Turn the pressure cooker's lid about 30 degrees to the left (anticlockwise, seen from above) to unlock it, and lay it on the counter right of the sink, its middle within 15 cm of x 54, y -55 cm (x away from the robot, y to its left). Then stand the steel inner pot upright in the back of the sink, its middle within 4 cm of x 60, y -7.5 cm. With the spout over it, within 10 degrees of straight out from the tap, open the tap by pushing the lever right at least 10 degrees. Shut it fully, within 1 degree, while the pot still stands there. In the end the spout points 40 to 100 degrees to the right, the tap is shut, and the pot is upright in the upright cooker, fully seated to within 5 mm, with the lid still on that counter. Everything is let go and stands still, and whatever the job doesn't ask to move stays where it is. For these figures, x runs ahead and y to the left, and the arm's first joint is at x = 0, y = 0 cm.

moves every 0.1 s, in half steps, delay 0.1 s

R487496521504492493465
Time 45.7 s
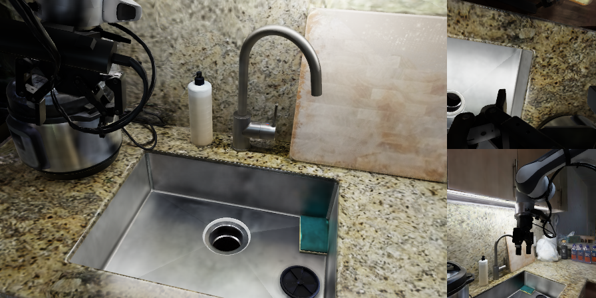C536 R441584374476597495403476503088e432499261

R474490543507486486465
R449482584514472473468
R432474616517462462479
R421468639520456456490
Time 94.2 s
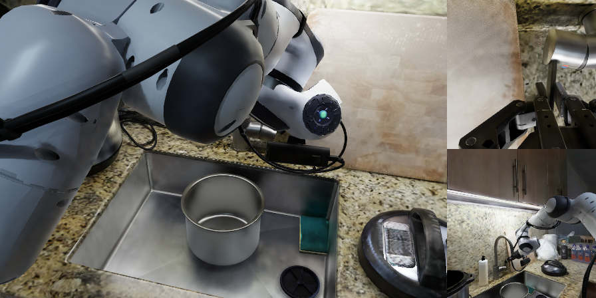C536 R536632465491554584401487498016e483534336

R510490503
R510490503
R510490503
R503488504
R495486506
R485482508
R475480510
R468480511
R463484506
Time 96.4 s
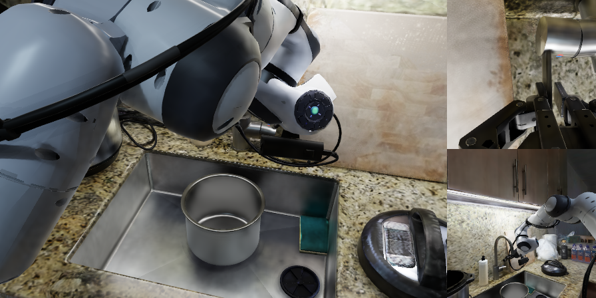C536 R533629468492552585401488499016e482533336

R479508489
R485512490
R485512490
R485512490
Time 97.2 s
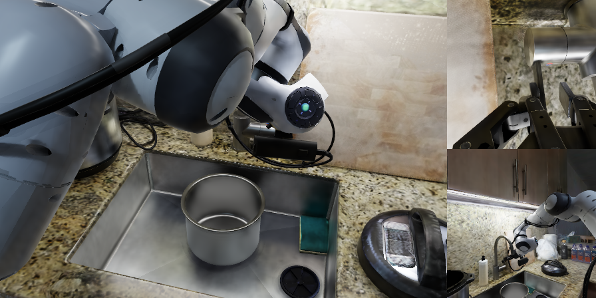C536 R529630466492554584401489498034e480531335

R524468369501494498520
R512444349500490496511
R489416335497486492500
R467398331495482488500
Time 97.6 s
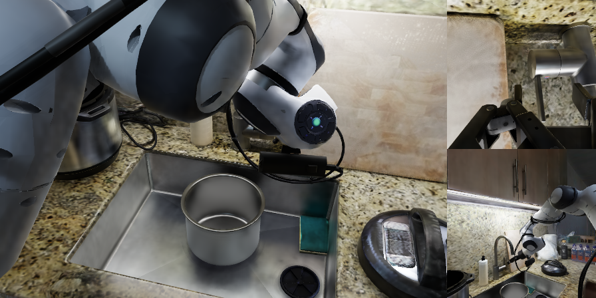C536 R531628447491556582400491496059e477520326

R445390331493478487500
R430388332491476487500
R400402366494480490500
R375416396494486495500
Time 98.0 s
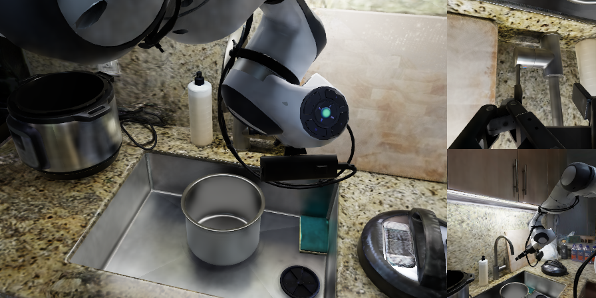C536 R523614426489560579401500486059e463506312

R370438438496492498500
R379452470
R412464489
R445472497
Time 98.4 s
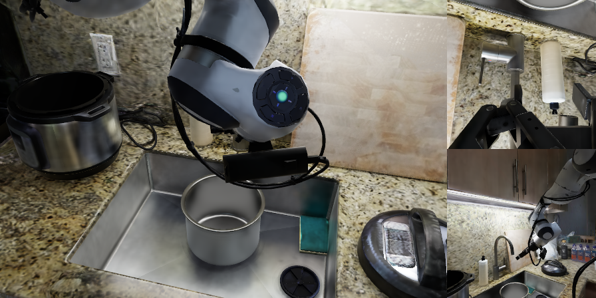C536 R505609419486562577402502481059e448498304

R479470514
R499466529503504504500
R504456549503504504500
R505448565503504504500
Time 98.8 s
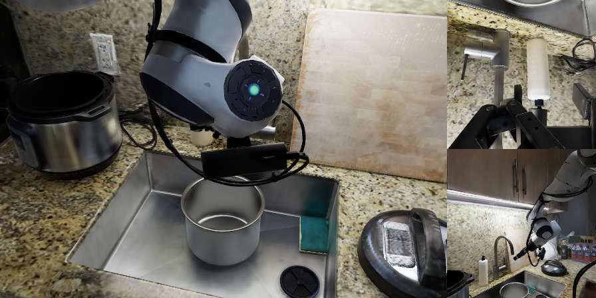C536 R498606419485562577402501480059e443497301

R520444571
R535446572501500503500
R569460553501498503500
R598476541501496503500
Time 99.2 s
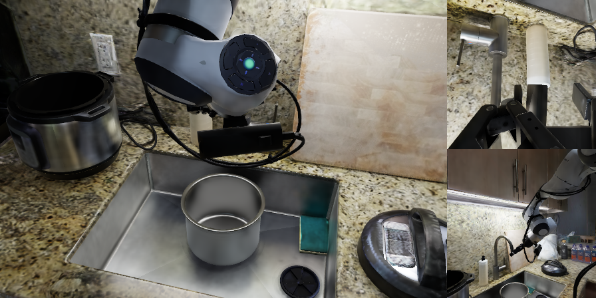C536 R498599426485562577402502479059e443497302

R620490529500494504500
R630498526501492507500
R633498529503490508500
R634498536503490508500
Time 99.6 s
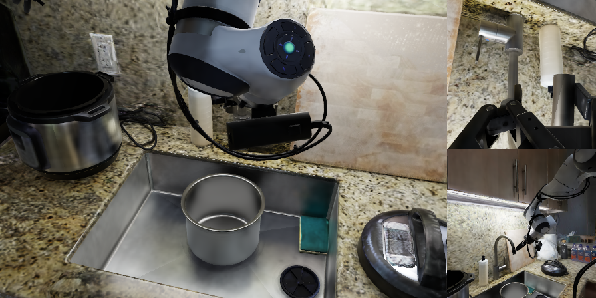C536 R511598426483563576403503476059e450499305

R629496545503488508500
R628496549503486508500
R626496557503486508500
R626498561501486507500
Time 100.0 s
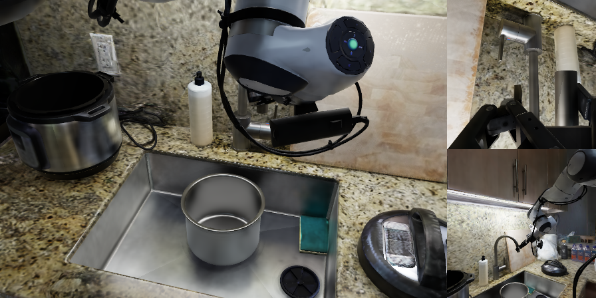C536 R524598429479563575404502471059e459503309

R620500565502488505500
R614502567502488505500
R595504555501490507500
R581504543499492506500
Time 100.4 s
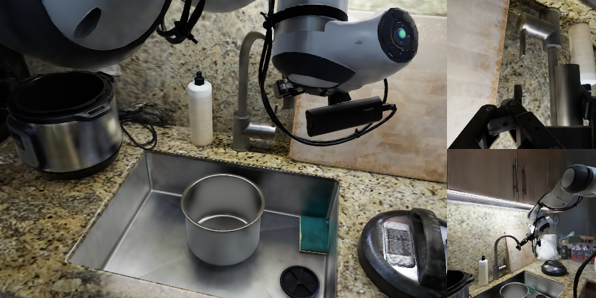C536 R537598438474562574407503464059e470510315

R562504529499496506500
R547502517499498506500
R537502507499498506500
R532502503497498505500
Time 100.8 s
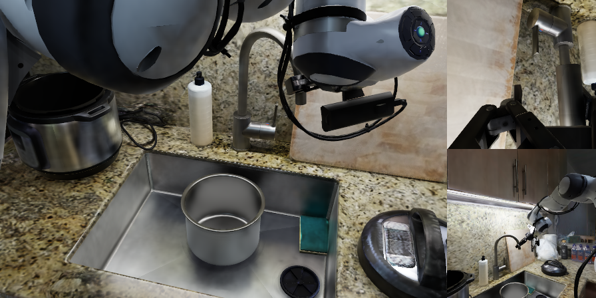C536 R541598441472561574407502463059e475513318

R530502502497498505500
R530502499497498505500
R529500501
R527498500
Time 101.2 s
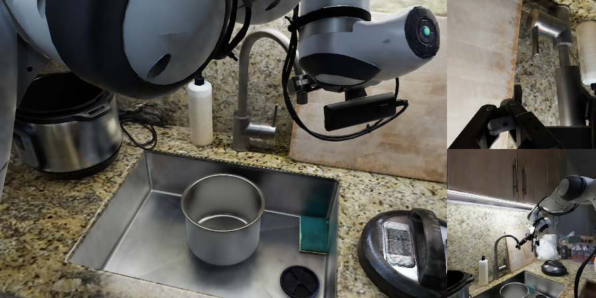C536 R542599441470562573407500462059e476515318

R519494503
R508494502
R501494503
R495494502
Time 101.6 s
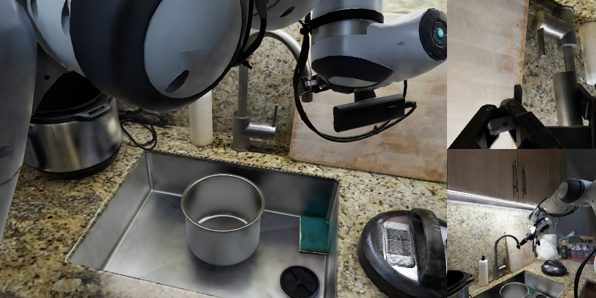C536 R545599441470561573407500462059e479517319

R495496502
R493496501
R494498499
R494498499
R494498499
R494498499
R494498499
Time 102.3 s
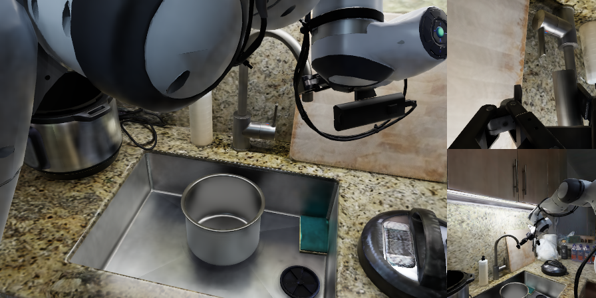C536 R545598441470561573408500462059e479517319

R496498498
R497498496
R497500496
R497500496
R497502496
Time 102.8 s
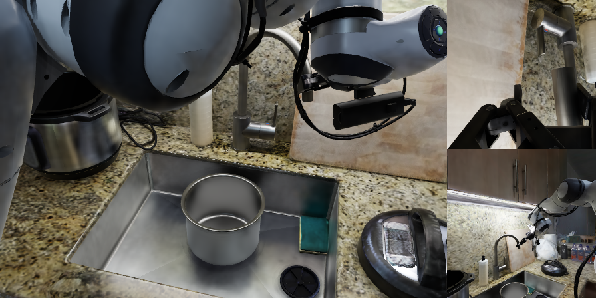C536 R545598442470561573408500462059e479516319

R497502496
R499502497
hold
hold
hold
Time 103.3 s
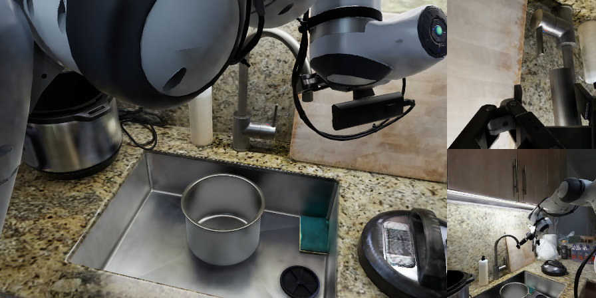C536 R544598441470561573408500462059e478516319

hold
R499512484
R498520468
R501540449
R506552436502500496500
R482562428490492484500
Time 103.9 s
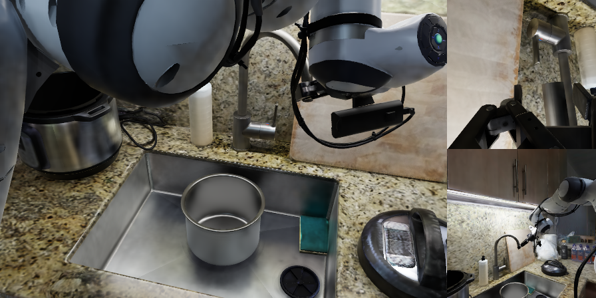C536 R544602437469563572407498462059e477515318

R459566426480486472500
R428560434469480460500
R408554442463478450500
R397548446460474446500
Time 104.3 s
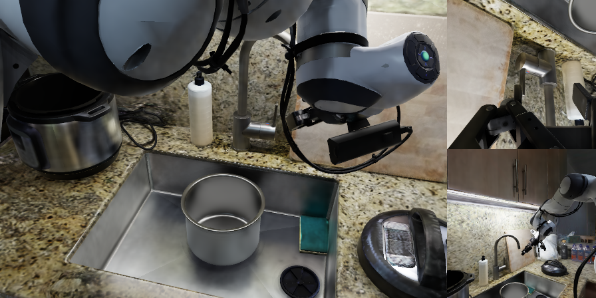C536 R537614426474576560411506454059e472511316

R395546442458474445500
R401546439459476448500
R408546438460478451500
R419542443465482453500
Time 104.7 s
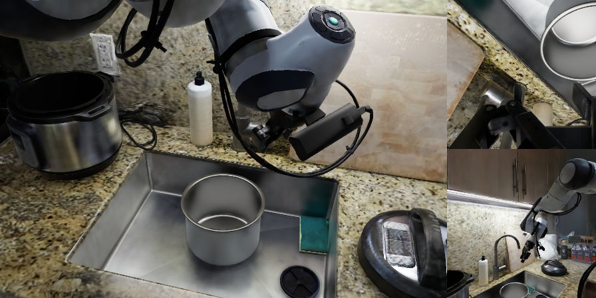C536 R523621419487590541420515442059e462506315

R427540450471484456500
R436534459477486461500
R442530464481486466500
R450526470484488470500
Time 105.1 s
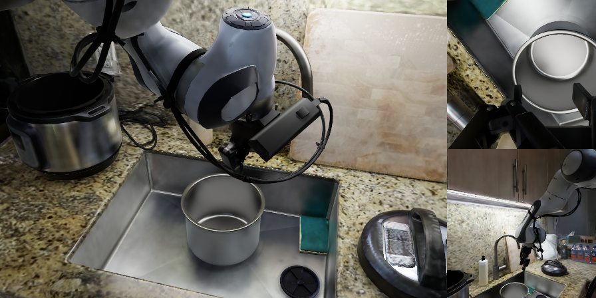C536 R510629411507597523431521430059e453503314

R455524477488488471500
R458522481489490472500
R458522485491490473500
R459522488493490474500
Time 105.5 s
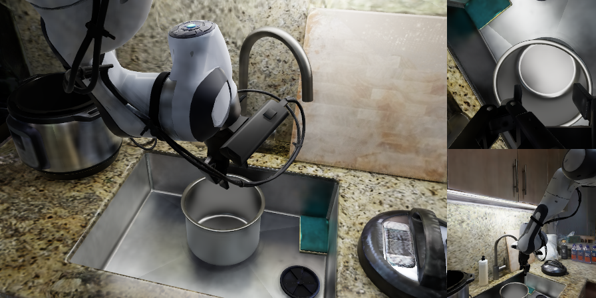C536 R504634407519597516438524425059e450502314

R458522490495490475500
R457522492495490475500
R456524494495490475500
R453528492496488473500
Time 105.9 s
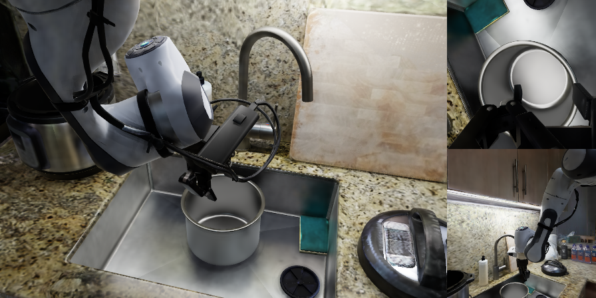C536 R497638404531594512446528421059e448502314

R452532489493488470500
R446544484491486460500
R437554482488486453500
R456566489486486453500
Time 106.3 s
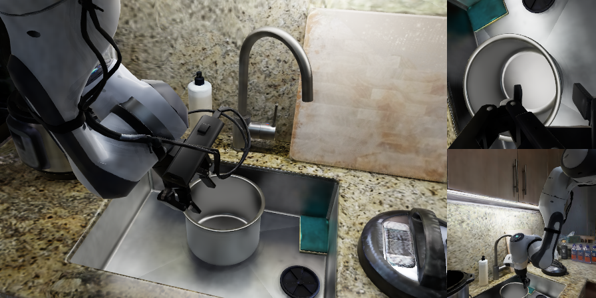C536 R488643400545589512456533416059e445502316

R476574499485486454500
R501564512489488465500
R518552522492492476500
R521534529496494487500
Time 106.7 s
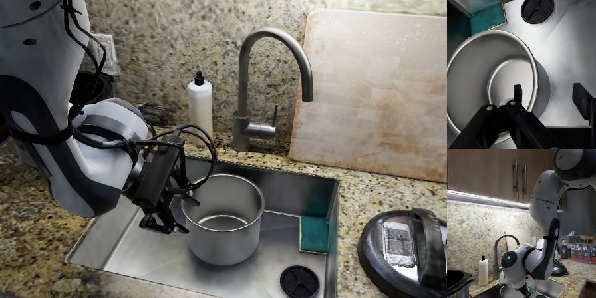C536 R483653395562578509469534411059e441505324

R520518532498496490500
R512508529499496493500
R510506525
R506504523
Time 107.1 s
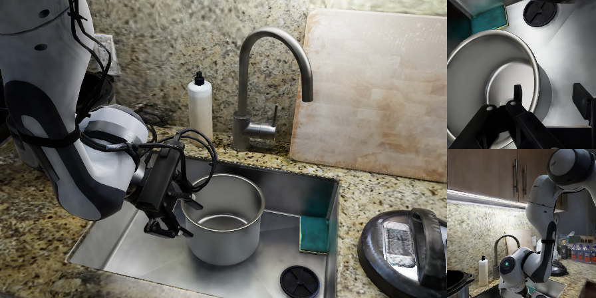C536 R485655396564577508471534411059e440507328

R507506522
R503506520
R502508514
R498506508
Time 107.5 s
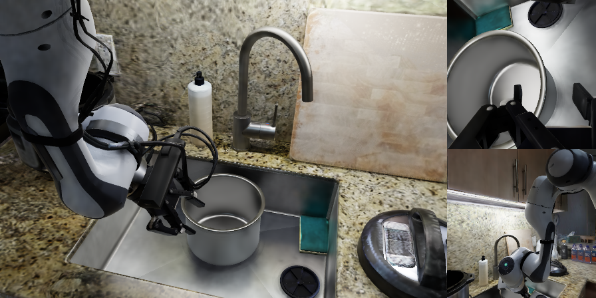C536 R486655398565575509472535410059e440508329

R498504504
hold
hold
R502496496
